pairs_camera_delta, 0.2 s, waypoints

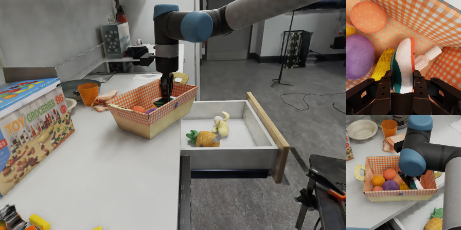R -18 -51 778, 1 90 43, 14 -43 89, 27. Camera 557, -4 -89 -45

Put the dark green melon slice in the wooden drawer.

position x=+0 y=-25 z=-12 grip=-27
